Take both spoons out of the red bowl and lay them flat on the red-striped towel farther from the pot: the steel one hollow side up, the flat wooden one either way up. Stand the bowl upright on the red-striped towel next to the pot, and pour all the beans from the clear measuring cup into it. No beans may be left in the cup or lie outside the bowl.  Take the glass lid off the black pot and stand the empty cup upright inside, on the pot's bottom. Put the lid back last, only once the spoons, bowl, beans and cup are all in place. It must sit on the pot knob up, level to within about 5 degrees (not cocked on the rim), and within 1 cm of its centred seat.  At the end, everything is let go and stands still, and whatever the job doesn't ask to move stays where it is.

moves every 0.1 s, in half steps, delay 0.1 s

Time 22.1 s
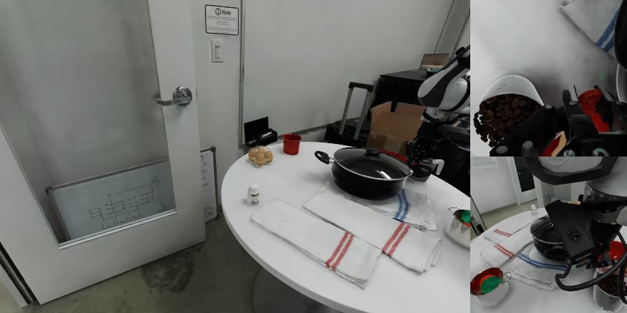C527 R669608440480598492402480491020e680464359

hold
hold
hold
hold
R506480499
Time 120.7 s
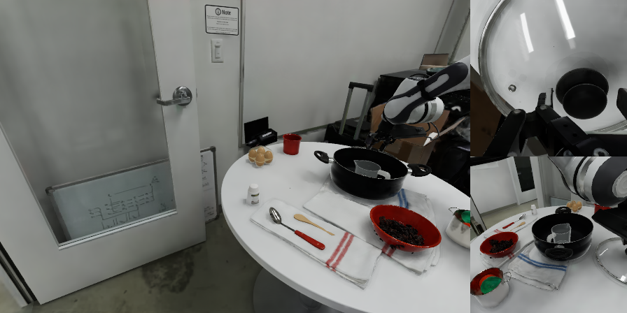C527 R661614488496597525401500484064e677497368

R500504512
R499504508498502500460
R499506506498502500460
R499506506498502500460
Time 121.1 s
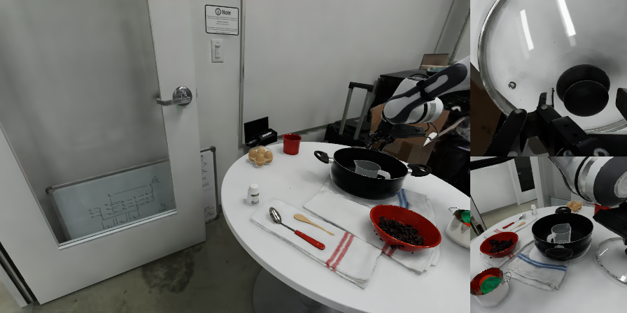C527 R661614489496597526401500484058e677499368

R499506504500502500460
R500504502500502500460
R500504500500502500460
R500504500500502500460
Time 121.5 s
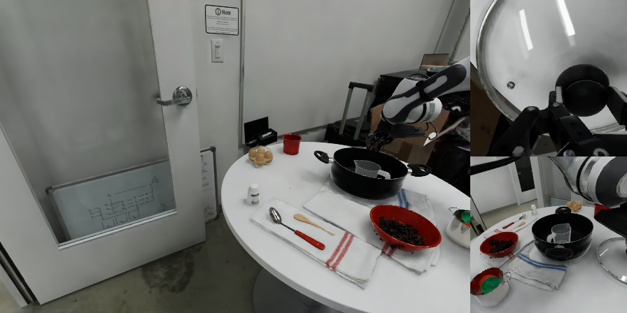C527 R661614489496597525401500484045e678500369

R500504500
R500504498
R502504498
R502504498
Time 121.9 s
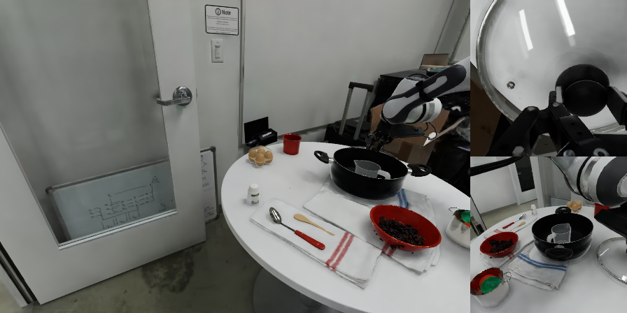C527 R661614490496597525401500484045e678500369

R502486498
R502468498
R502444498
R500420498
R499422496
R499426494
R499440492
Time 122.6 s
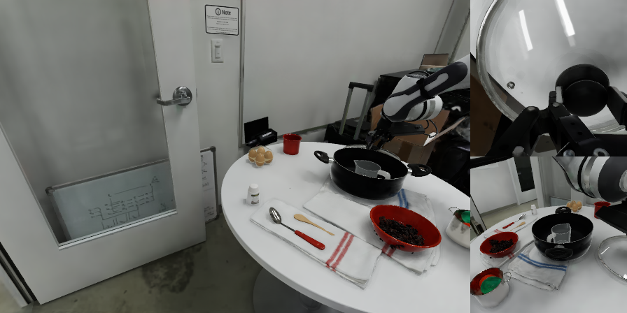C527 R661611490496597526401500485045e678499368

R500452490
R499458490
R499458492
R499458494
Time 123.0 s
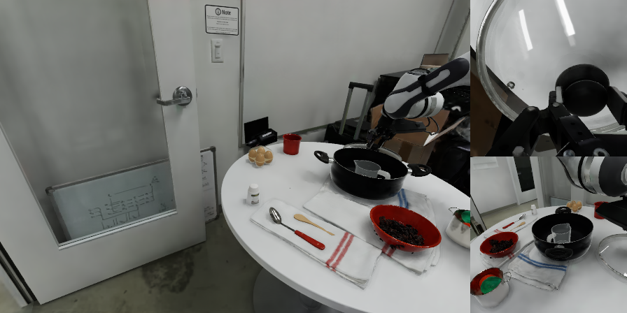C527 R661609490496597525401500485045e678496368

R499464494
R501476494
R501490494
R501502496
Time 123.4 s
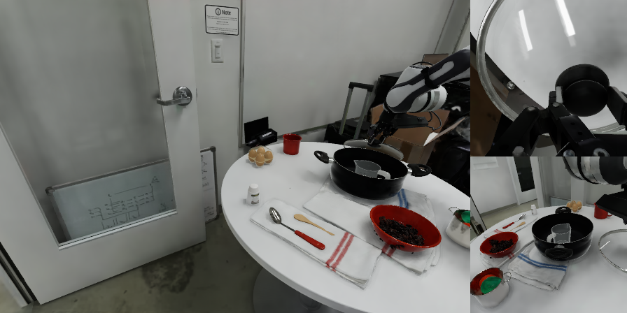C527 R661604490496597526401500485045e678492368

R500508498
R500508502
R499504506
R497502509
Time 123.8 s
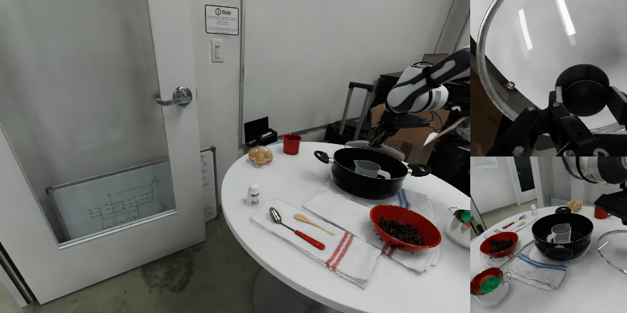C527 R661604488496597524401500485045e678490368

R497500509
R497502509
R497502509
R499500508
R499502508
R499502508
R501504506
R501506504
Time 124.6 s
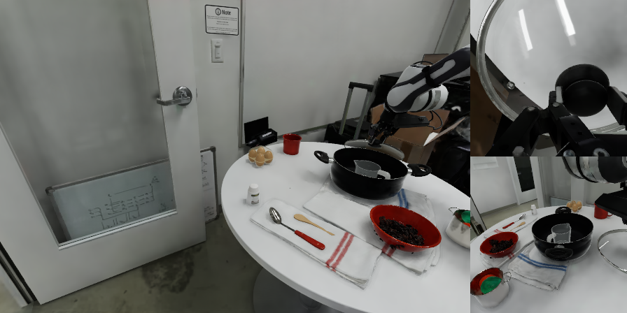C527 R661604489496597525401500485045e678490368

R500506502
R500504502
hold
hold
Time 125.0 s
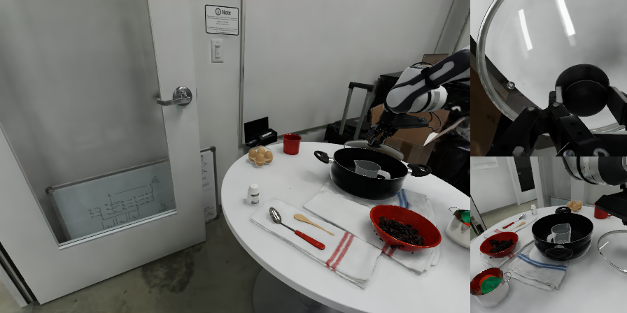C527 R660605489496597525401500484045e678491368

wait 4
R504472497
R504444497500498500490
R498404486500494500490
R496372474498490500490
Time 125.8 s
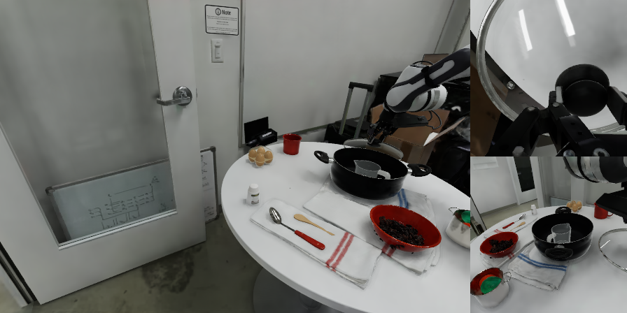C527 R660602491496596527401500484045e678490367

R484358446496488499490
R473358417492486499490
R459378391490484500490
R451396374490486500490
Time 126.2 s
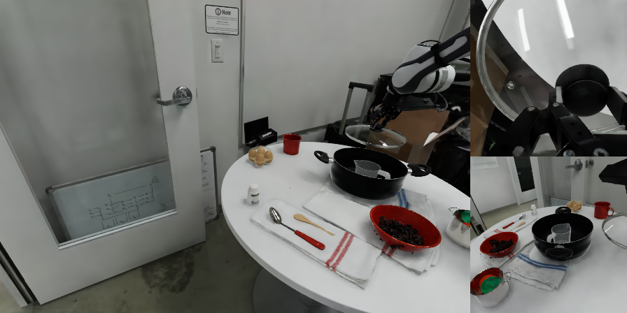C527 R658584491495596529402501478045e678477364

R447422366490486500490
R449440366490488500490
R450450370492490499490
R468464396496492499490
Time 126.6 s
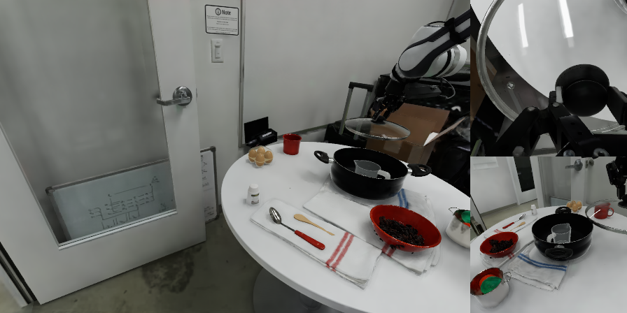C527 R649573478493596525404500472045e676462357

R467470400498494500490
R465476400500496500490
R458478395500496500490
R449484390500496500490
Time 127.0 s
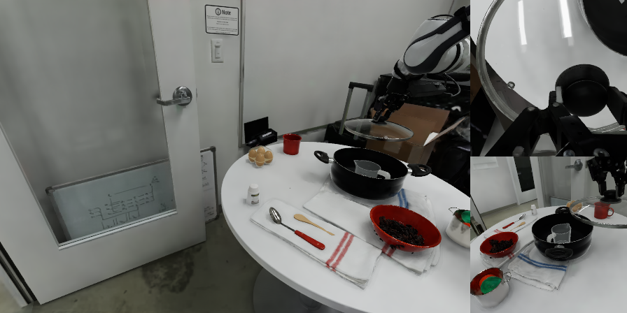C527 R643570467492597524406500467045e675454351

R446488387500496502490
R447492389500498502490
R451502390498498502490
R456510393500498500490
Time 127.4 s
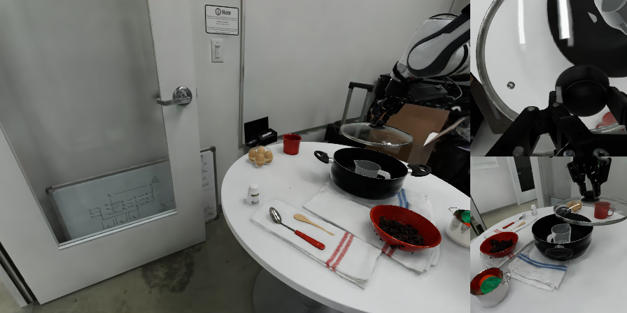C527 R634571455491597523407500463045e673449345

R456516397500498500490
R462526407500498500490
R470530420500498502490
R478530433
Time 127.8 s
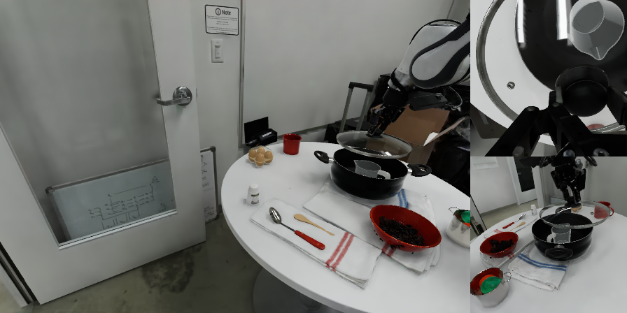C527 R627576444491597522409501459045e670447342

R484524446500500502490
R490516459
R492516471
R493516479
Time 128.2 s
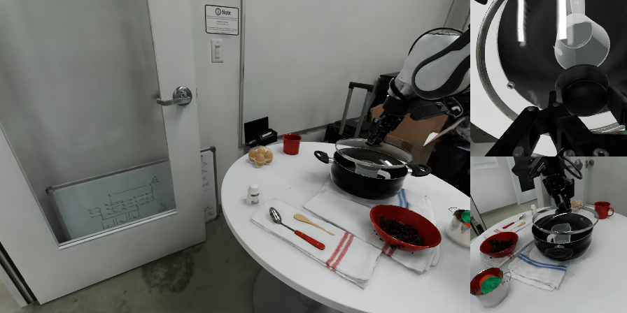C527 R625581437490597521410500457045e669447342

R493518481502502502490
R493518483
R493518483
R494512485
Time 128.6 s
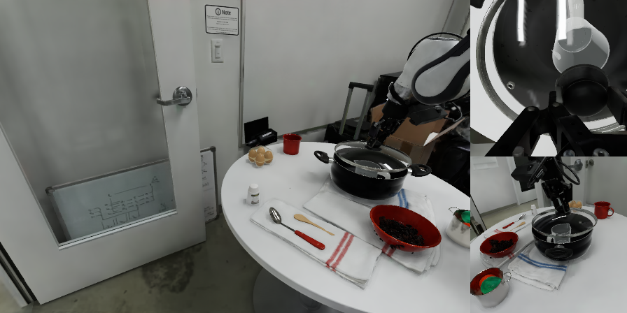C527 R624584436490597522410501456045e668448343

R494510485
R494510487
R494506487
R494504489
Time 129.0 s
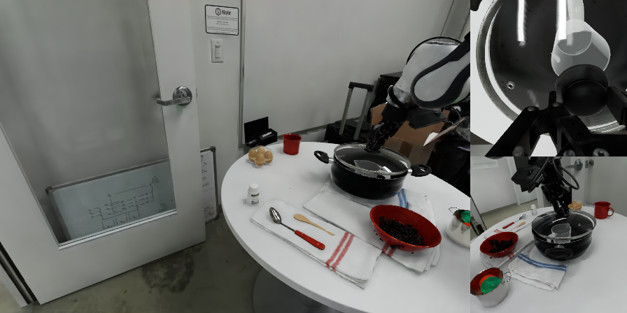C527 R624586436490597522410501456045e667449344

R494500489
R494496489
R495496491
R495496491
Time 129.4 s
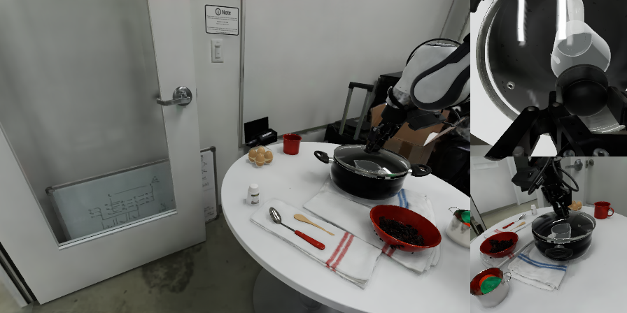C527 R624587436490597522410501456045e667450344

R496496488
R498496488
R501496492
R503494493
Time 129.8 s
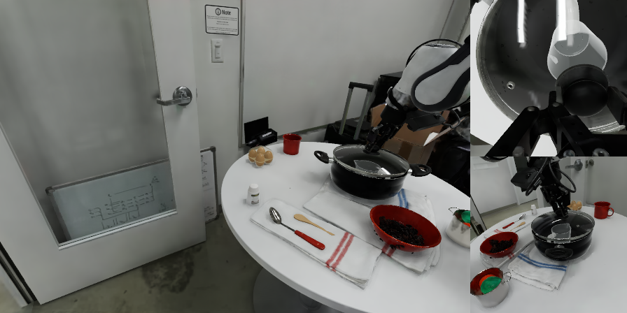C527 R623587435490597522409500458045e667450344

R504492497
R504492497
R504492497
R502494498
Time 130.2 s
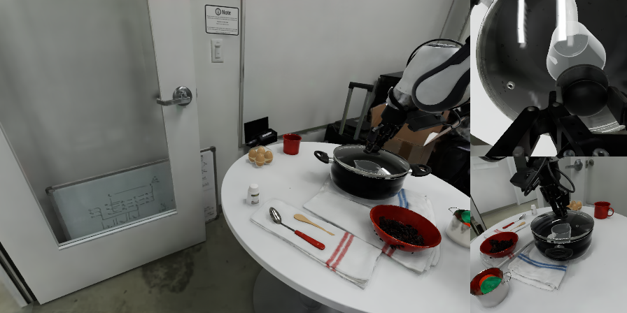C527 R623587434490597523409500458045e667449343

R502498500
hold
hold
hold
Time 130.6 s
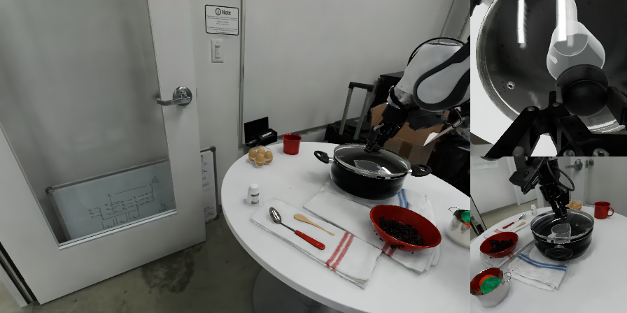C527 R623586434490597523409500458045e667449343

R502506502
R500510502
R500516502
R501520504
R501522504
R499524506
R499524508
R497524509
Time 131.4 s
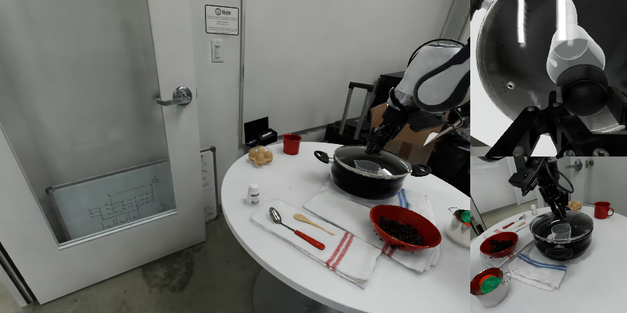C527 R624587433490597522409500458045e667449343

R498520510
R496516513
R496514513
R496514513
R496514513
R496514513
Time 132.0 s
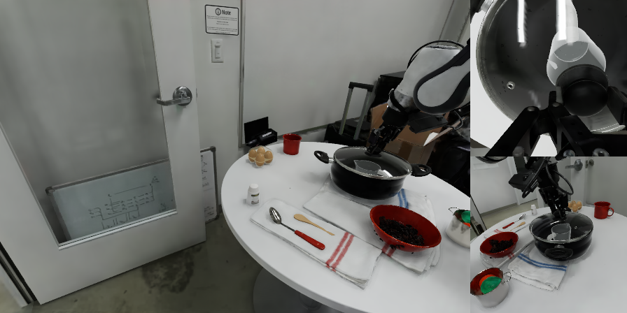C527 R624588433490597522409500458045e667450344

R496514511
R497512509
R497508507
hold
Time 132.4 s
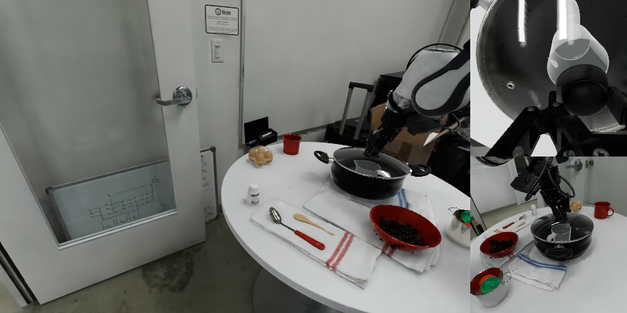C527 R623590434490597523409500458045e667451345

hold
hold
R500498500498500500527
R500498500498500500527
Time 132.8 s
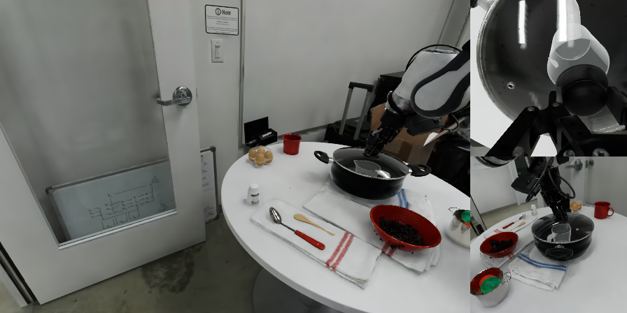C527 R623590435490597523409500458045e667451345

R500498500498500500527
R501502496498500500521
R504508487496500499512
R506510485
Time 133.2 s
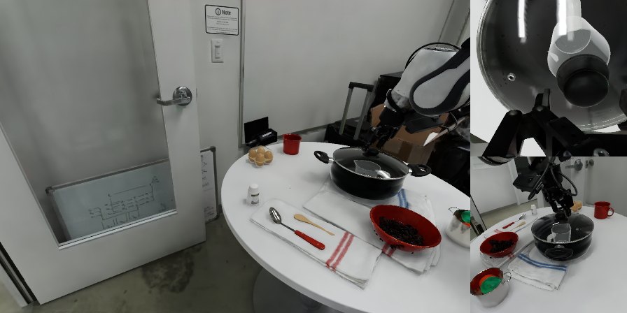C527 R623589436489596524409500458071e667451345

R504508485
R504506489
R503502491
R503500493
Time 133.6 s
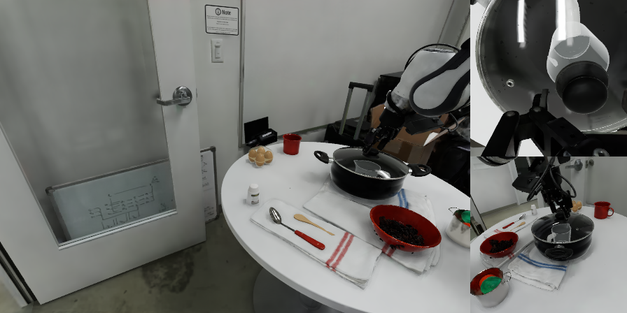C527 R623590435489597522409500458073e667451345

R501498496
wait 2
R503478495
R504460489
R511424478502500500504
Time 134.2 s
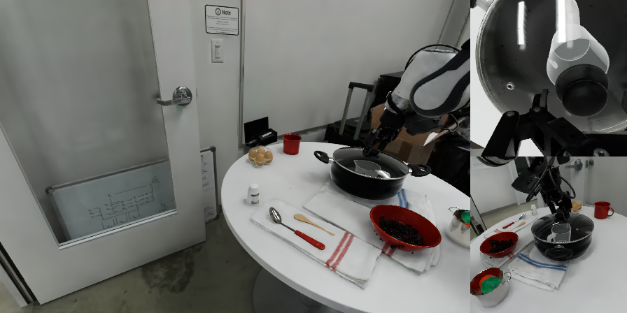C527 R623590435490597522409500458073e667451345

R515394467
R522376456500500500510
R524368448500500500506
R523392450498500500507
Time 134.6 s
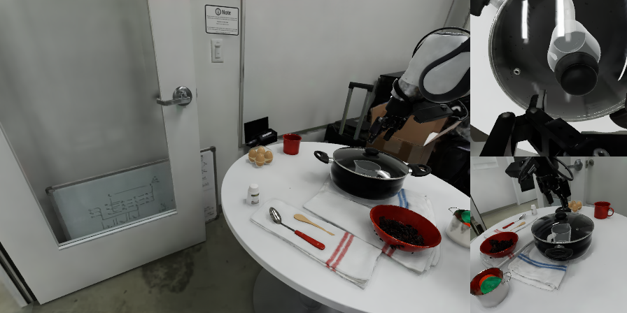C527 R624578433489597523409500458080e670444339

R522418456
R515452467
R511476480
R506492487
